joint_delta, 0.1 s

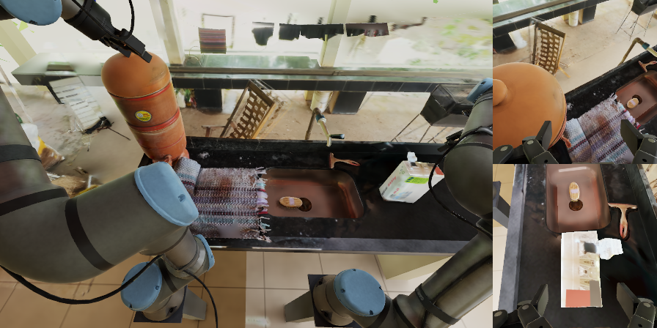R joints -131 -125 -50 -114 108 -130, 454 -769 275, -2 47 -88, 100 -6 -6, 88. L joints -55 -86 -60 -112 58 60, 517 338 614, 46 -35 -82, -50 -86 8, 88. Camera -97 21 894, 63 0 -78, 2 -100 2

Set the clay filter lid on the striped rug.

L475467524569572359500
